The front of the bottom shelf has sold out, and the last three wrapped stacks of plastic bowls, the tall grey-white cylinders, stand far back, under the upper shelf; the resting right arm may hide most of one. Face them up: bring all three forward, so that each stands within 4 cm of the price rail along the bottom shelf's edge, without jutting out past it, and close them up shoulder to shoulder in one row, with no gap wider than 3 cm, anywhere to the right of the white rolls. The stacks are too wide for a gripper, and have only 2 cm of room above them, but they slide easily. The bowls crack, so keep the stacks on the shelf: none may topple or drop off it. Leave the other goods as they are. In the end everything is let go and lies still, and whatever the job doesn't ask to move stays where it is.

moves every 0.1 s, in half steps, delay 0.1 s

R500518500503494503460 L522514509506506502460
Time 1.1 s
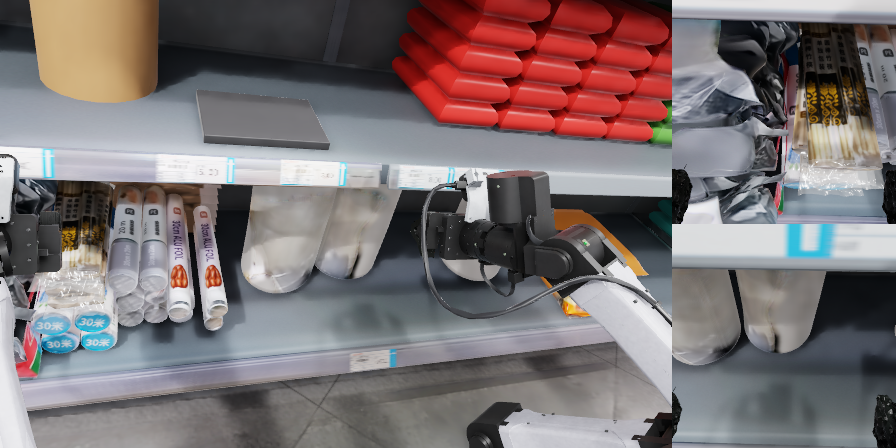C537 R570612407475554581596502529094 L424615365476557578596500529094

R498536499506488506460 L545526516511510504460
R492550506513480511460 L567532528521516507460
R482530509526472519460 L568516536533516508460
R475498513529474520460 L542492534535508509460
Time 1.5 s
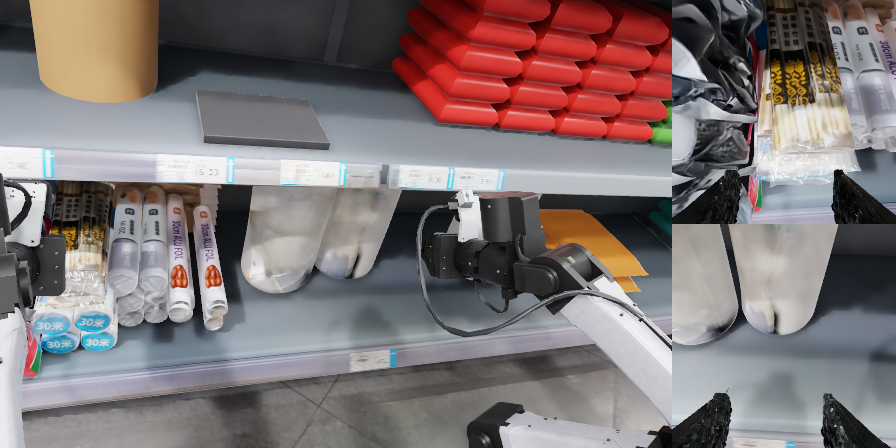C537 R572625407471556578594503533026 L435624367486556582598498518027

R474494523530476518473 L536488539534506506473
R476498534529478515490 L540490544532508506490
R485514539525482512500 L552500546530514505500
R485510546524480512500 L556502549529514503500
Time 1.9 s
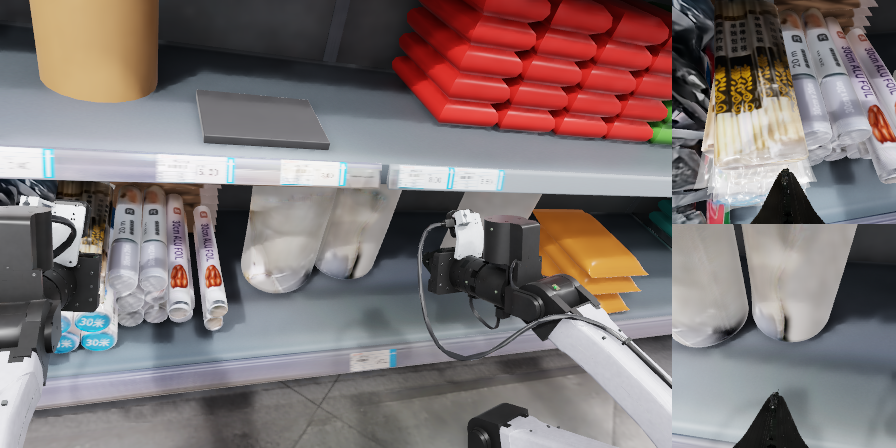C537 R571633410463551578592505540000 L444630372494549587600498508000

R481498555525480512500 L554494555529514501500
R482492563526480510500 L559488559531514501500
R479488548522482509500 L537482548525508500500
R482486551520482509500 L538480552523508499500
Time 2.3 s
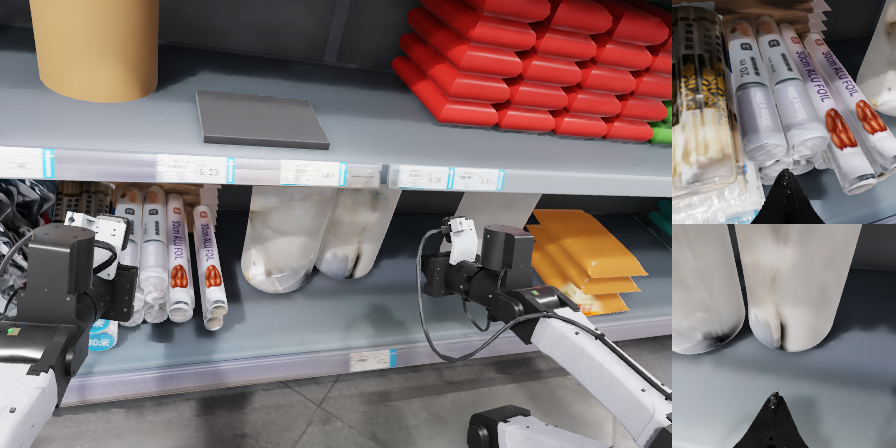C537 R571639417458548577589507544000 L455634379504542591600498497000

R486482558522482509500 L540480559521508498500
R492486573523484507500 L558484567523514499500
R491484554521486507500 L542482551521510498500
R489484553519484506500 L537478554522508497500
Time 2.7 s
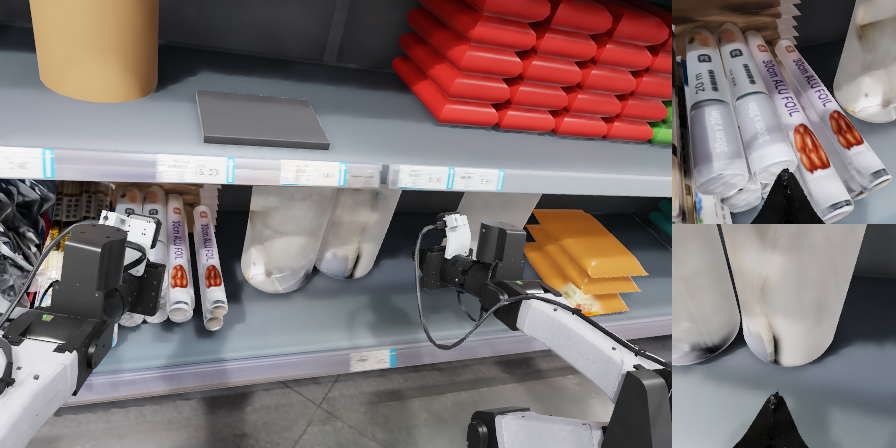C537 R571644426454547575587509548000 L463637386511541591599498489000

R492476558523482507500 L541470561524508497500
R495482574520482509500 L556476575524512497500
R492472558519486506500 L541470557522508497500
R490454564525484508500 L532460565525508495500
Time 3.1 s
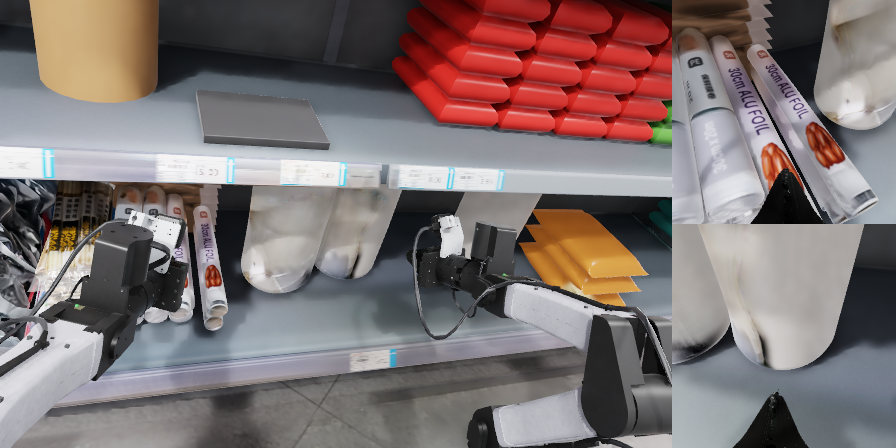C537 R573650433450548572585512551000 L470642394517540590598498482000

R492444571529484509500 L529452572527508494500
R498454579525486508500 L538460579525510495500
R496462564521486507500 L536458566523510495500
R496460553522488505500 L532454556523510495500
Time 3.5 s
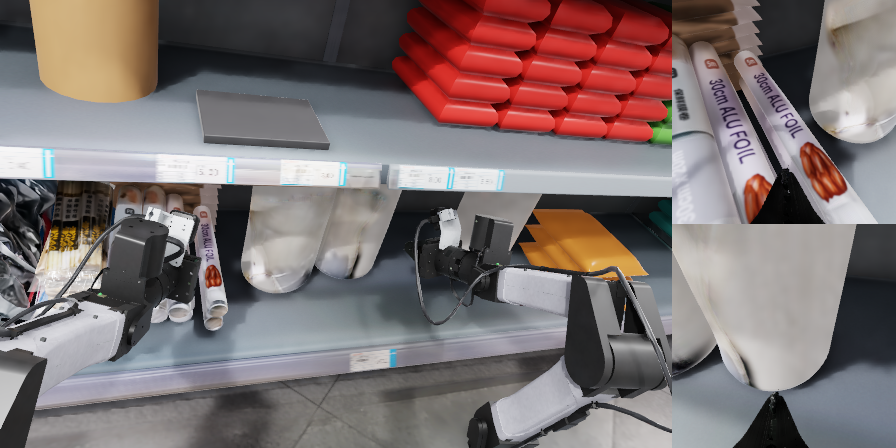C537 R573651442445544571583513555000 L473645403519538591598498481000

R497458549522490505500 L526456550520508496500
R499464548518492504500 L523464545518508497500
R501466544516494503500 L523470541514508496500
R501466538516494503500 L523470534514508496500
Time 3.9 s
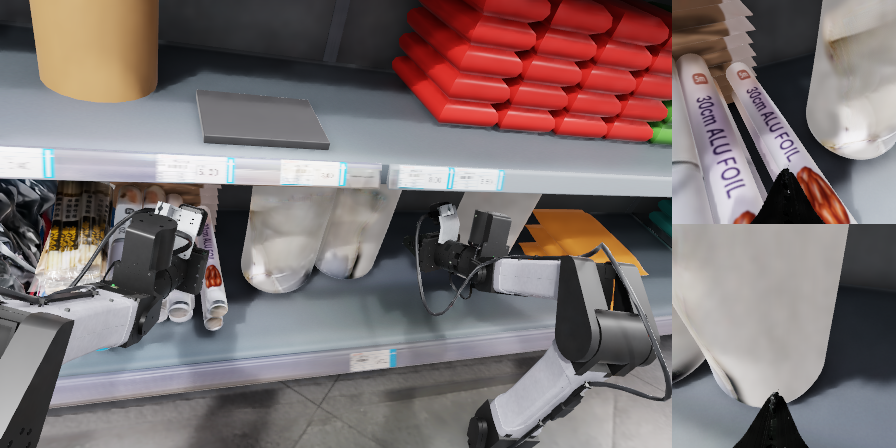C537 R573651447443542571581514557000 L474646408520536591598497480000

R500466534516496503500 L521468534514508496500
R500468534516496503500 L519468531513508498500
R500468534514496502500 L519470531511508497500
R501468536514496502500 L519470531511508497500
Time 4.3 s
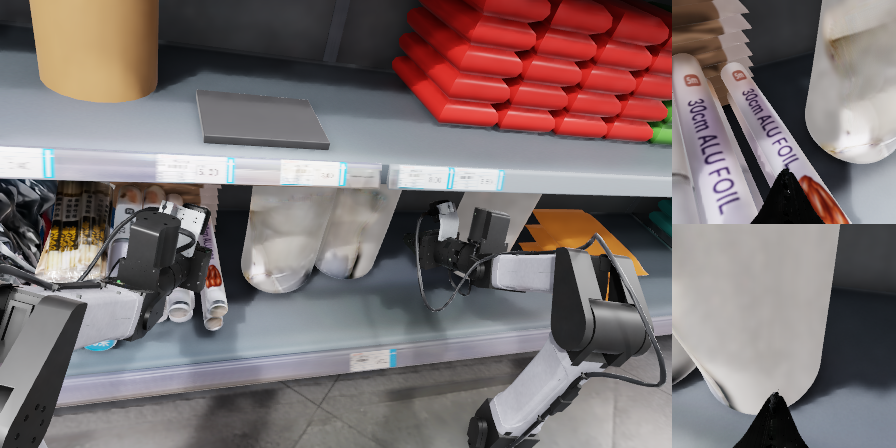C537 R574652449443542571581514557000 L475647410521536591598497479000

R500468532514496502500 L519468527513508498500
R500468525515496500500 L516468522513506498500
R498468518515496500500 L515466517513506498500
R498466518515496500500 L515464517513506498500
